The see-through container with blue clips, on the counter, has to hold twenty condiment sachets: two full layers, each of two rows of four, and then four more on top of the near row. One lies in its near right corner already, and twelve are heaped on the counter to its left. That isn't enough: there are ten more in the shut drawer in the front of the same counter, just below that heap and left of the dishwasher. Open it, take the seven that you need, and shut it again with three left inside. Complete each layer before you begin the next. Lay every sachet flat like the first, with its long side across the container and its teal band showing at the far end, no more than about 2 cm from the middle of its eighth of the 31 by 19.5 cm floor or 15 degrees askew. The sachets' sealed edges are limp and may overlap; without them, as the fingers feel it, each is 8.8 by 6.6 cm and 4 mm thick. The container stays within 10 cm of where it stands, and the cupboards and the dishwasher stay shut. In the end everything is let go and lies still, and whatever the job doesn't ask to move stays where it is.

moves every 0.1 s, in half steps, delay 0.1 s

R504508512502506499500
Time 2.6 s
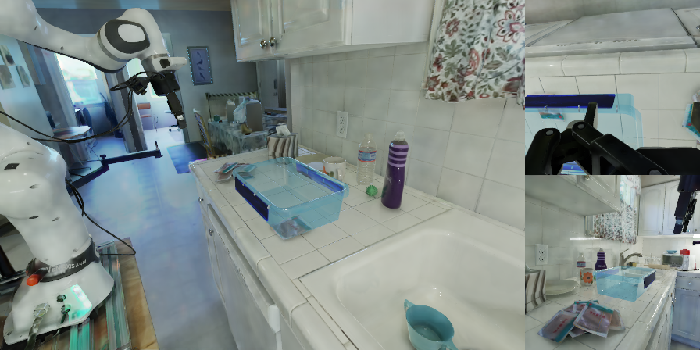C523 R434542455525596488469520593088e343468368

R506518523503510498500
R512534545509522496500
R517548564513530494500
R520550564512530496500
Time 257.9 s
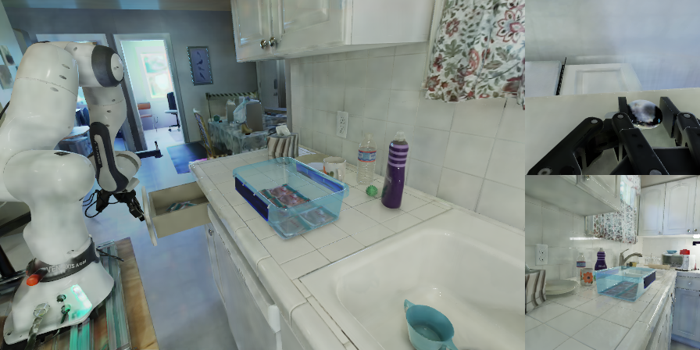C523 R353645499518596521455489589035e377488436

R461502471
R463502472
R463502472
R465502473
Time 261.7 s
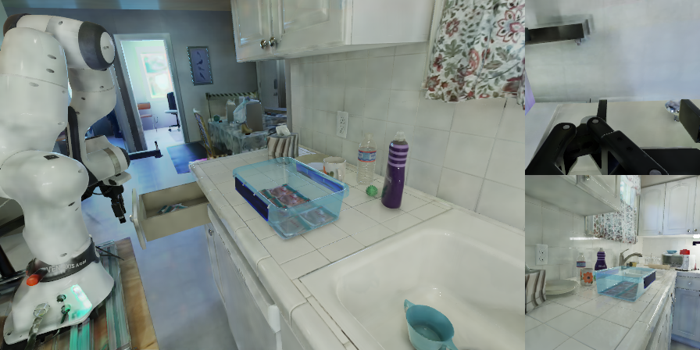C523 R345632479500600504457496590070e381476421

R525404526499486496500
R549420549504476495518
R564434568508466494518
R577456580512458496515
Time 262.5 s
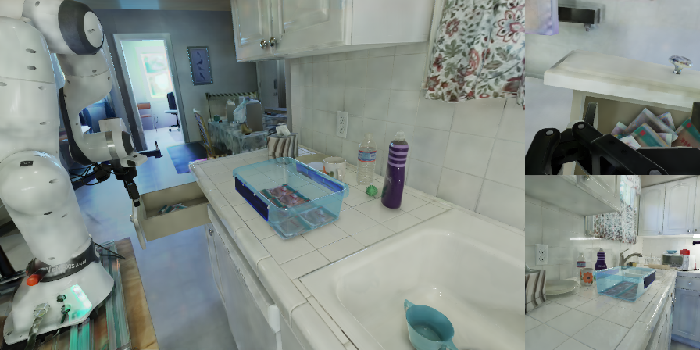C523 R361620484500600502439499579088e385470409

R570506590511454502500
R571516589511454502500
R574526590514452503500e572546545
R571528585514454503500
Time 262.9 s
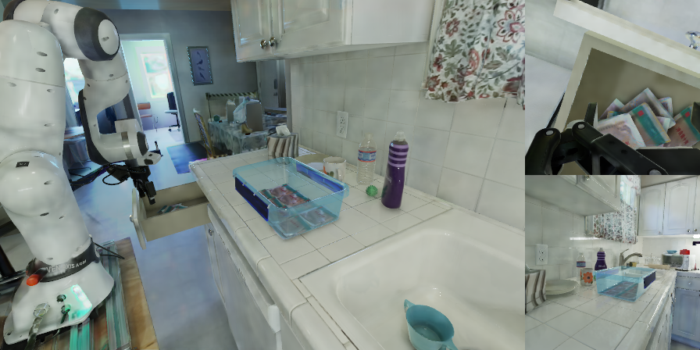C523 R371622490499600503425497566088e393473412

R569530586516454501500
R562530583517456500500
R557526582517460500500
R552522578517464500500
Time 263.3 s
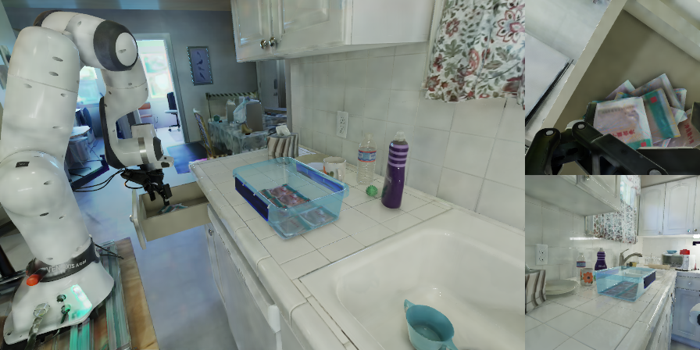C523 R381629494497600504415495552088e400478417

R536510570514472500500
R534504567514476500500
R533500565516478499500
R536500563515478497500
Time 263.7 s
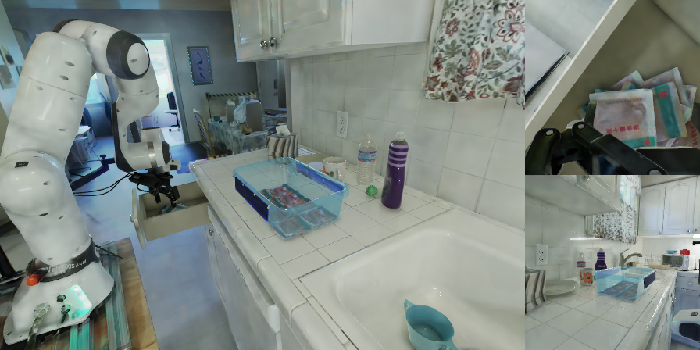C523 R385633497495600505410494544088e405482419

R537500560515480497500
R534498559515480497500
R533498558516480499500
R533498558516480499500
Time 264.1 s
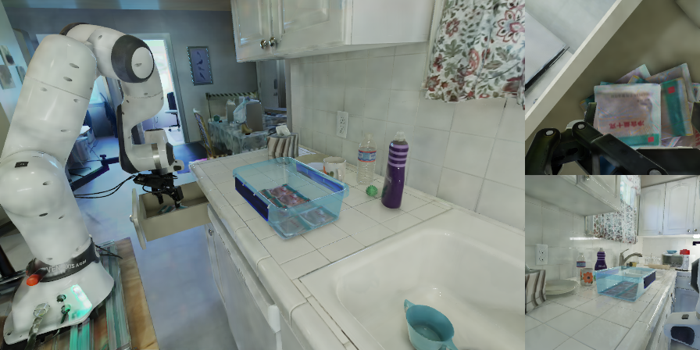C523 R388634499495600505408494539088e407484420

R531496556514482500500
R528494554513486498500
R522490553513488498500
R521488551513488498500
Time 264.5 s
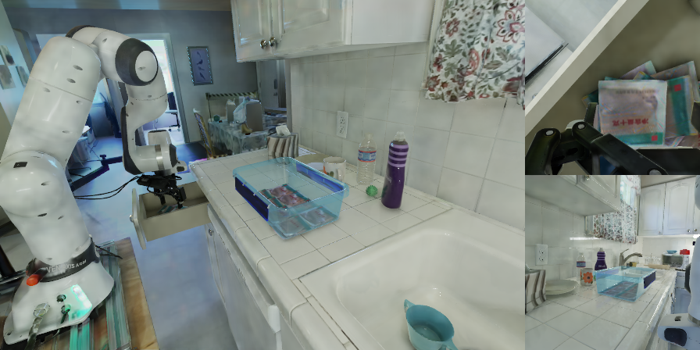C523 R389636500494600506407493536088e409486421

R520486550514488495500
R520486550514488495500
R516488540510492498500
R511494526507494500500
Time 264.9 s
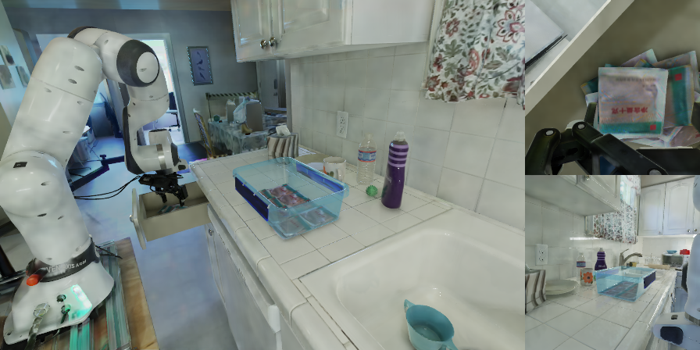C523 R391635503495599509406493532088e410486421

R505498514
R498500504
R494500499
R493498497
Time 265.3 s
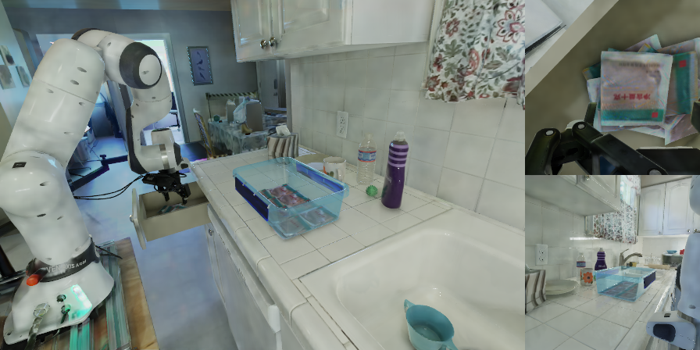C523 R393634506495599512405492530088e411487421

R496498498
hold
hold
hold
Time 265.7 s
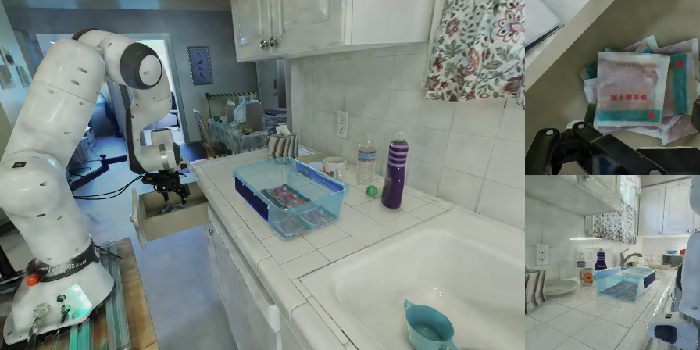C523 R392634506495599512405491530088e411488422

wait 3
R501506497
R502514499
R501532502
R502544503
R503550508502504499500
R502546513
R501540516
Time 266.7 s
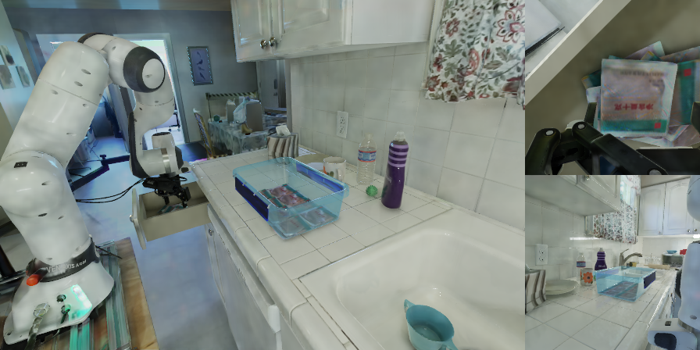C523 R392639505495599511405491529088e412490423

R501532516
R503528518
R501528516
R501528516
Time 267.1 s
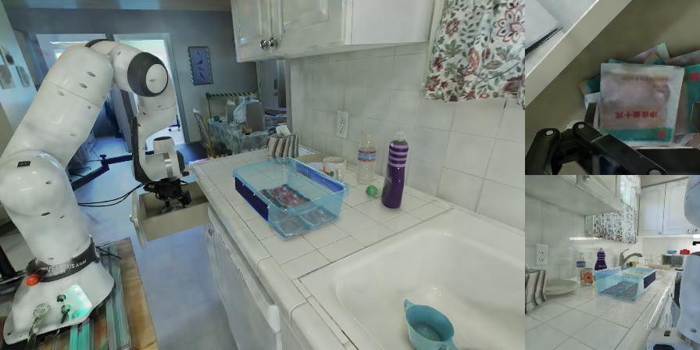C523 R392643506494599512405491530088e413493426

R502526513
R502520513
R504516512
R504510512
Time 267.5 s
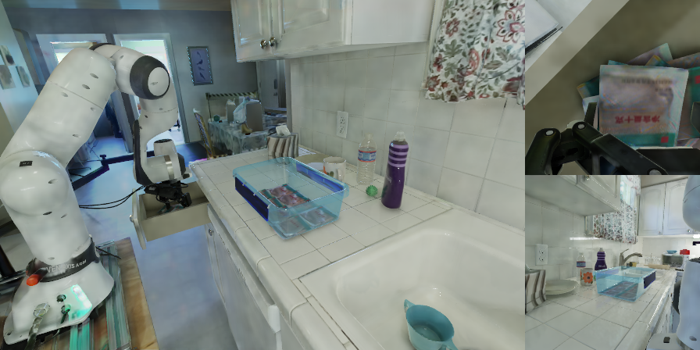C523 R392645506494599512405491530088e413495428

R504508512
R502508510
R502508510
R501508509
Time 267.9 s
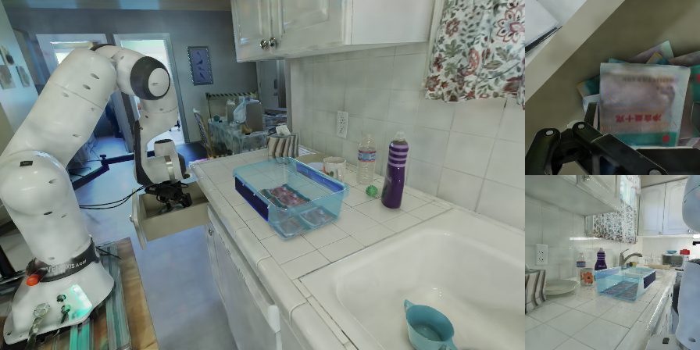C523 R392646507495599512405491530088e413495429

R501506504
R501504502
hold
hold
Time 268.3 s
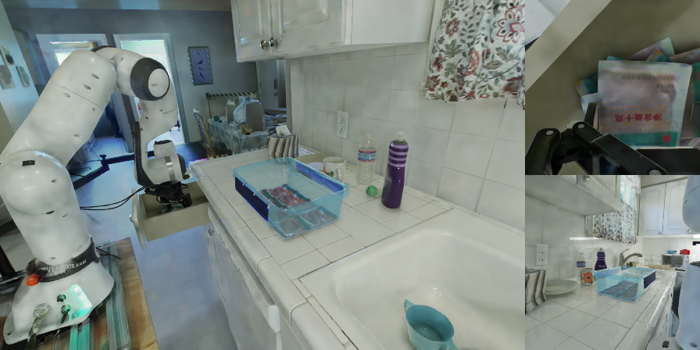C523 R392647508495599512405492531088e412496430

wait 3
R501502502
R502504503498498501500
R502504503
R501504502
R500504500498498501468
R501502497498498501468
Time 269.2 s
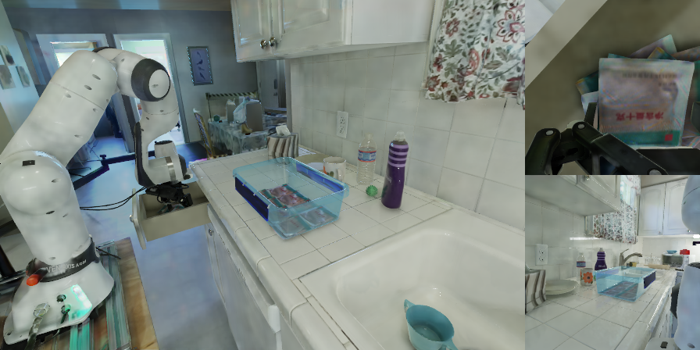C523 R392647508495599512405492531087e412496430

R501500497498498501470
R501500497498498501480
R502498499498500501490
R499498498497500499491
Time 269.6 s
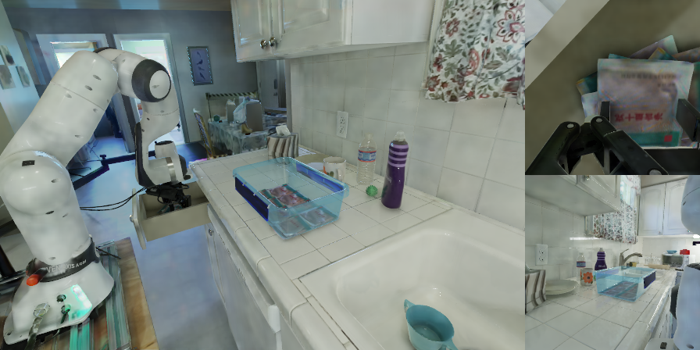C523 R393648508495599512405491530065e412497430

R499498498497500499491
hold
hold
hold
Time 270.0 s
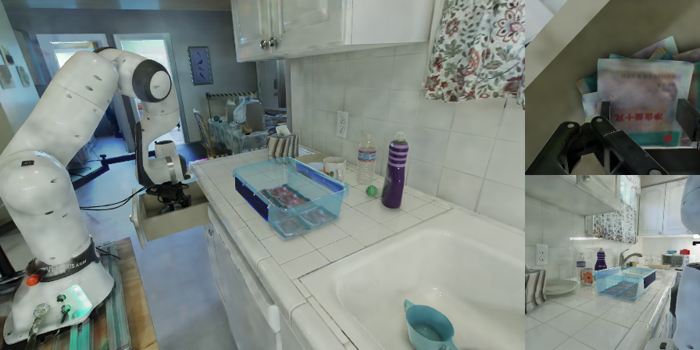C523 R392647508495599511405492530065e413497430

hold
R500484500
R500470500
R499428503
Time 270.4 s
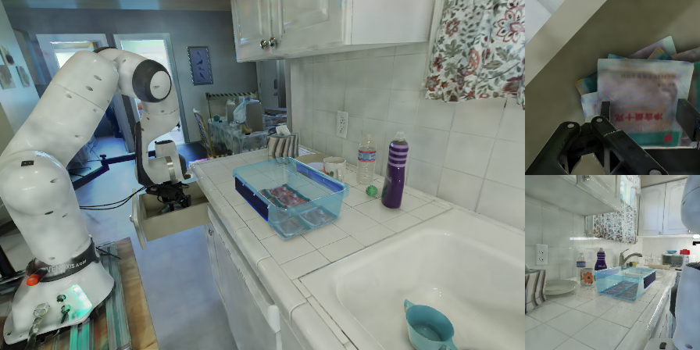C523 R392647508495599511405491530065e413496429

R503392501
R510358493501502497490
R515342480499504496490
R521340464497508492490
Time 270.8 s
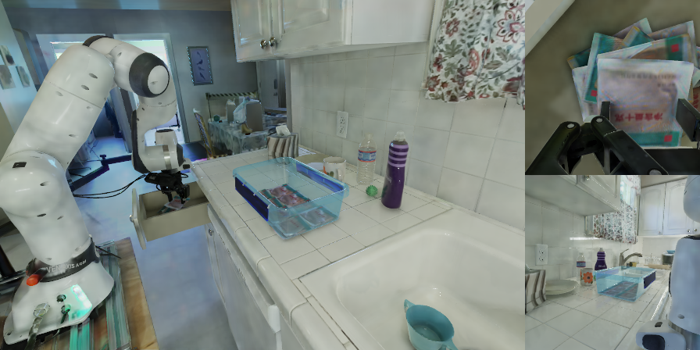C523 R391633512492599512406488531065e413490423

R526342453494512492490
R536348446494516492490
R546354447494518492490
R576372448495518489490
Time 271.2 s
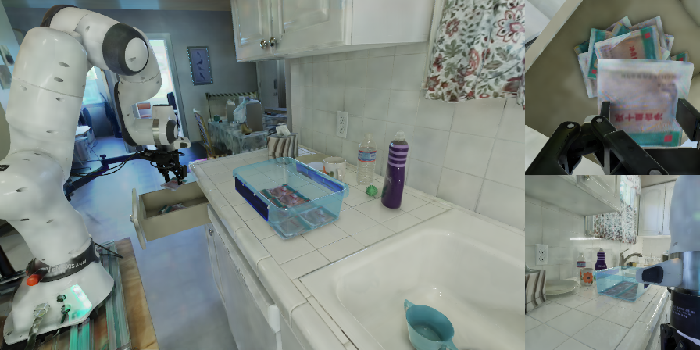C523 R393609511490599511408486537065e407477409

R601390452494518487490e382432431
R608422459495516486490
R598448469495514486490
R580462481496510488490
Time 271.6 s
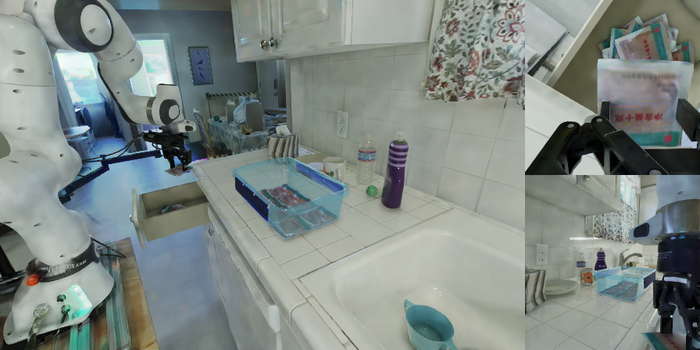C523 R405594506491599510412488545065e397469398

R562470488497508492490
R551474494498508494490
R544478496498506494490
R539480497500506493490
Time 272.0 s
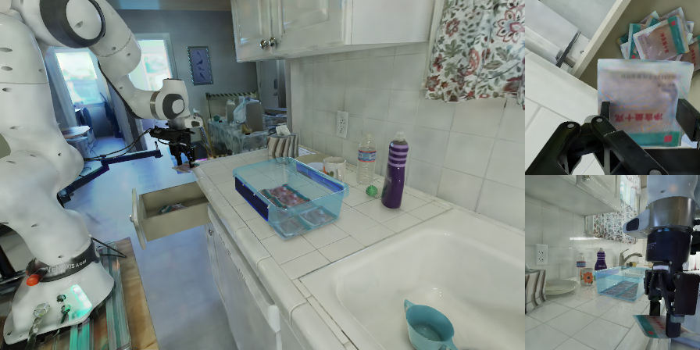C523 R413590504493599508413490548065e394468397

R538482498500506493490
R538482498500506493490
R538482495498506494490
R539482497498506494490
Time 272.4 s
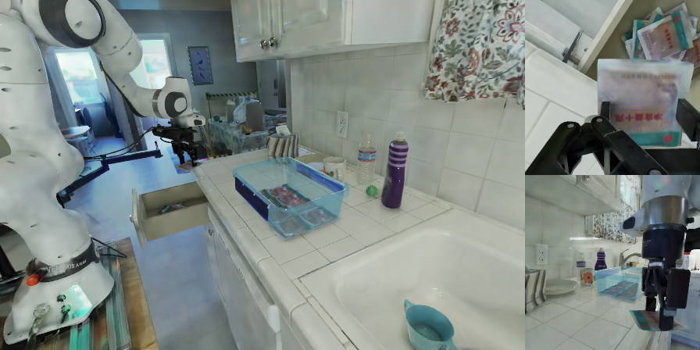C523 R415589504494599508414490550065e395468397

R537482497498504494490
R530486498501504494490
R525488497501502494490
R520490498501502494490
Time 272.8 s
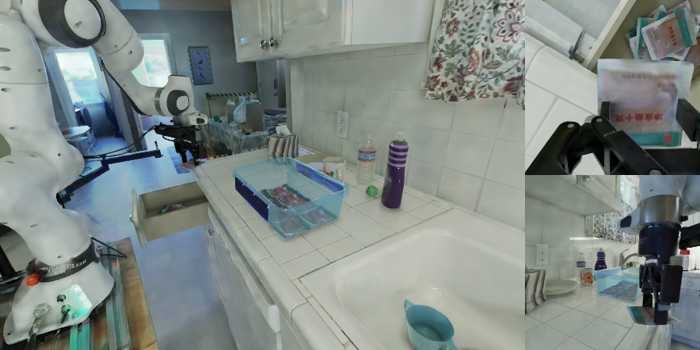C523 R418588504494599508414490551065e395468396

R519490499501502494490
R518490497501504494490
R518490497501504494490
R516490499500502493490
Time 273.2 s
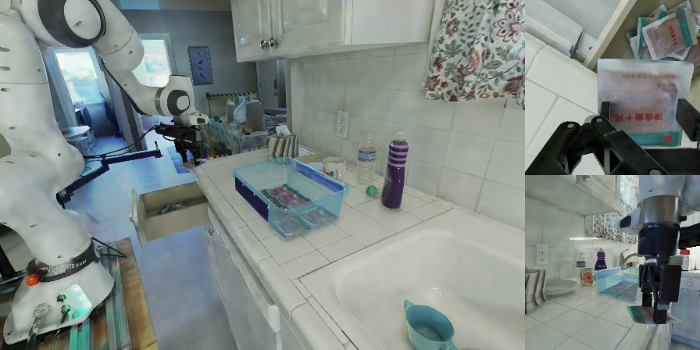C523 R418588504494599508414490551065e395468396

R513492498
R507496500
hold
hold
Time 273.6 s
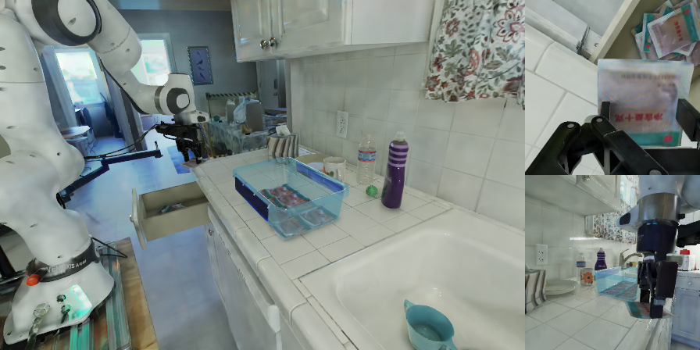C523 R420587503496600508415493551065e393467396

R497504499
R497504499
R498504501
hold
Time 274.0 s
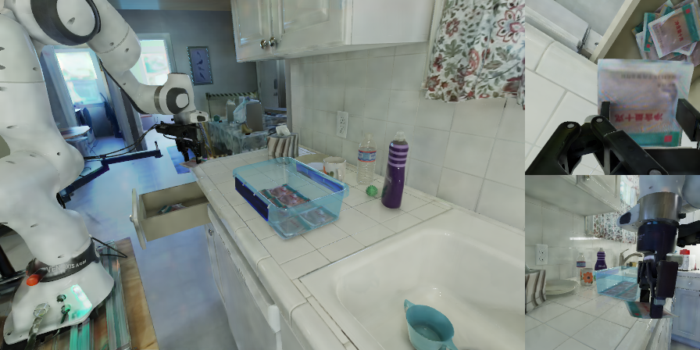C523 R420587504497600508414493551065e392467396

hold
R518498497498504501490
R533492494
R559480491498510501490
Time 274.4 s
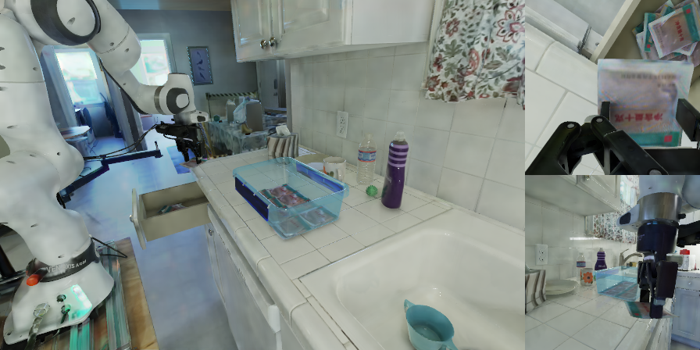C523 R421587503497600508415493552065e393467396

R578470490498510501490
R591464488498512501490
R569472491498508501490
R568474489497508502490
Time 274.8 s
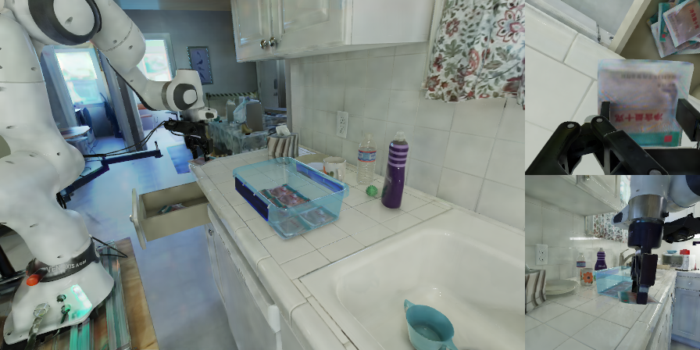C523 R432583501498600508418494557065e394467395

R570474488497508502490
R580472486497508502490
R568478489498506504490
R572480484499508506490
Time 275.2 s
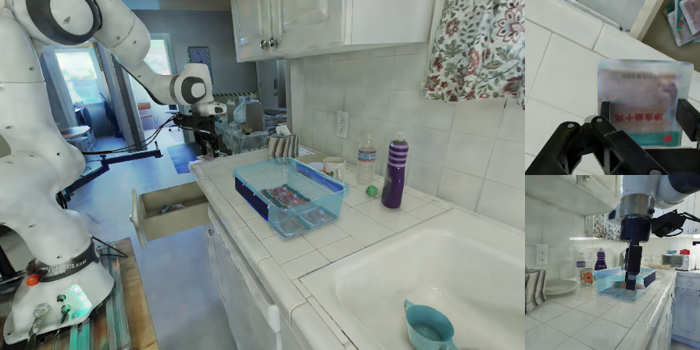C523 R442579499500600507421496561065e395467395

R575482478499508506490
R584482471498508504490
R569486477498506504490
R567488471498506504490
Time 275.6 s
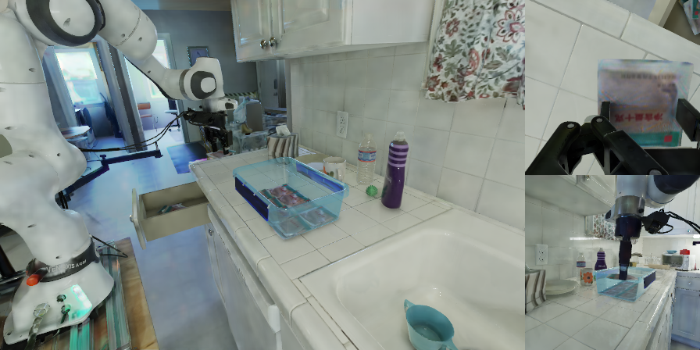C523 R454576495500600506425496566065e398468393

R568490465499508506490
R576490455498508504490
R563492464498506504490
R561496458499506503490
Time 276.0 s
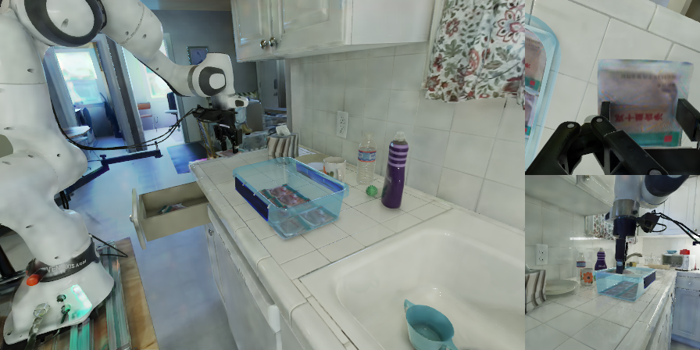C523 R464574489500600505429496570065e400468392

R562498452499508503490
R567498442498510504490
R555498450498508504490
R556498447498506504490
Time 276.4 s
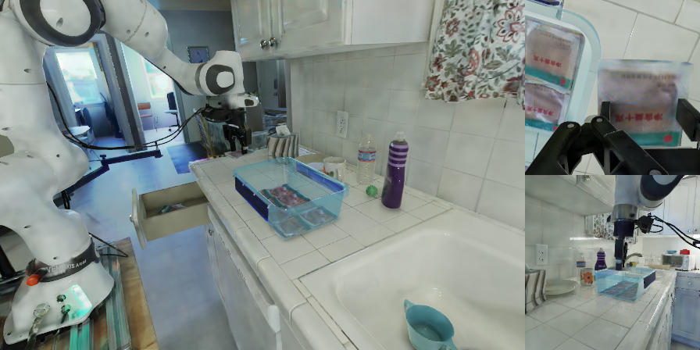C523 R473573482500600505433497574065e401468390

R555500442499508503490
R559500435499508503490
R549500444499506503490
R551500443499508503490
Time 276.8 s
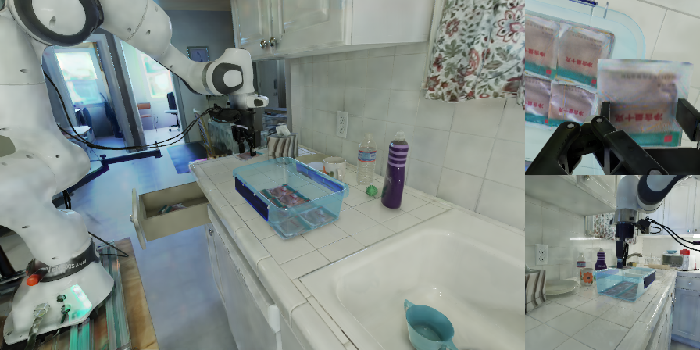C523 R482573473501600504436498577065e402468388

R551498440498508504490
R557498434498510504490
R549498444499508503490
R551500443499508503490
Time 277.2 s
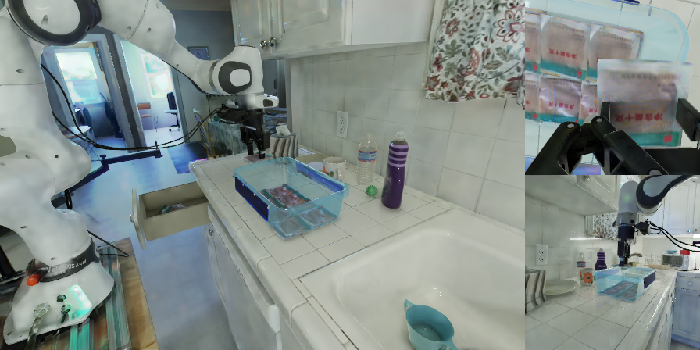C523 R490572464501600503441498581065e403469386

R554502441499508503490
R559504435498508504490
R550504446498506504490
R555506445499506503490e529512490
